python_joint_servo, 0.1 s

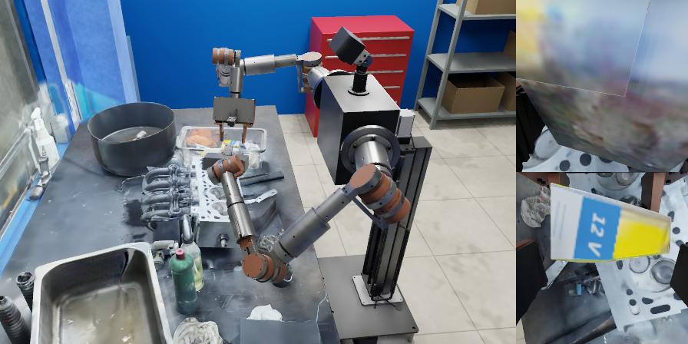R joints -8 72 43 -99 81 102 11, 377 -58 314, 12 45 -88, 97 -26 0, 72. L joints -136 -73 143 -106 -83 51 30, 384 -28 259, -22 -91 -35, -97 23 0, 61. Camera 426 1314 1107, -8 -82 -56, -99 10 0
right.servo_j([-0.138, 1.260, 0.745, -1.722, 1.413, 1.781, 0.200])
right.gripper.move(0.072)
left.servo_j([-2.372, -1.275, 2.500, -1.848, -1.448, 0.897, 0.531])
left.gripper.move(0.061)

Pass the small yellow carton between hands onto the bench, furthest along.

right.servo_j([-0.108, 1.212, 0.782, -1.718, 1.489, 1.828, 0.131])
right.gripper.move(0.067)
left.servo_j([-2.365, -1.254, 2.491, -1.866, -1.464, 0.901, 0.537])
left.gripper.move(0.059)
